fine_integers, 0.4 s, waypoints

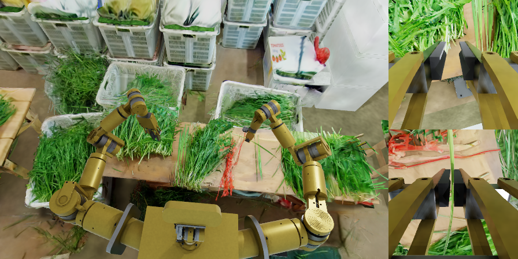R 566 -307 164, 19 -7 -98, 89 -40 21, 4. L 493 242 222, -4 -16 -99, -19 -97 17, 18. Camera -128 2 1420, 50 2 -86, 8 -100 3
56639,-30677,16394,24867,16169,1827,431,49350,24226,22249,29613,-2858,-339,1830

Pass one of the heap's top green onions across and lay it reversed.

58807,-41319,10389,30555,6560,-11,9,51590,32684,22035,31166,-2813,-51,1878
